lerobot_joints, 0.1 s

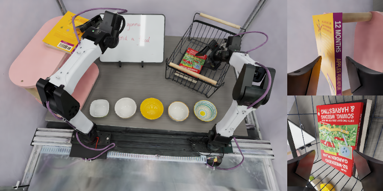R joints -9 108 76 -16 -27 36, 471 -279 123, 64 37 -67, -30 -69 -66, 86. L joints -24 89 94 -47 -65 44, 371 327 370, 65 70 -30, -13 -29 -95, 50. Camera -187 28 887, 46 2 -89, 6 -100 0
{"right_j1.pos": -9.0, "right_j2.pos": 107.7, "right_j3.pos": 75.6, "right_j4.pos": -16.4, "right_j5.pos": -27.3, "right_j6.pos": 35.7, "right_grip.pos": 100, "left_j1.pos": -23.5, "left_j2.pos": 89.4, "left_j3.pos": 93.9, "left_j4.pos": -47.4, "left_j5.pos": -64.9, "left_j6.pos": 44.2, "left_grip.pos": 58}

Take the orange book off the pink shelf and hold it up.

{"right_j1.pos": -9.8, "right_j2.pos": 105.1, "right_j3.pos": 76.6, "right_j4.pos": -21.1, "right_j5.pos": -25.6, "right_j6.pos": 34.5, "right_grip.pos": 99, "left_j1.pos": -23.5, "left_j2.pos": 89.4, "left_j3.pos": 93.9, "left_j4.pos": -47.4, "left_j5.pos": -64.9, "left_j6.pos": 44.1, "left_grip.pos": 58}
